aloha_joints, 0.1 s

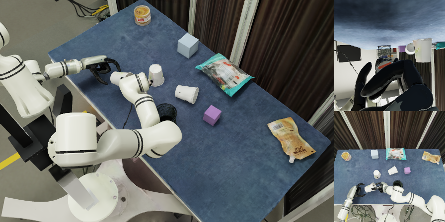R joints 58 -117 61 -84 -138 -63 136, 338 122 103, 13 99 0, 59 -8 -81, 59, tips -31 90 122, -46 140 136, -44 80 83, -55 83 62, -71 78 52. L joints 32 -118 -58 -90 -172 14 -79, 321 210 67, 22 -94 -28, 98 20 7, 75, tips 30 81 128, 49 143 139, 49 78 90, 57 81 65, 73 79 54. Camera -39 -554 1080, 35 40 -85, 74 -67 -1
[0.555, -2.065, -1.019, -1.563, -2.994, 0.238, -1.376, 0.78, 0.030, 0.081, 0.128, 0.049, 0.143, 0.139, 0.049, 0.078, 0.090, 0.057, 0.081, 0.065, 0.073, 0.079, 0.054, 1.013, -2.050, 1.073, -1.472, -2.410, -1.099, 2.368, 0.62, -0.031, 0.090, 0.122, -0.046, 0.140, 0.136, -0.044, 0.080, 0.083, -0.055, 0.083, 0.062, -0.071, 0.078, 0.052]

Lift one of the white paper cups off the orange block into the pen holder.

[0.558, -2.037, -1.015, -1.617, -3.033, 0.129, -1.419, 0.76, 0.030, 0.081, 0.128, 0.049, 0.144, 0.139, 0.049, 0.078, 0.090, 0.057, 0.081, 0.065, 0.073, 0.079, 0.054, 1.043, -2.057, 1.013, -1.376, -2.363, -0.990, 2.430, 0.58, -0.031, 0.090, 0.122, -0.046, 0.140, 0.136, -0.044, 0.080, 0.083, -0.055, 0.083, 0.062, -0.071, 0.078, 0.052]
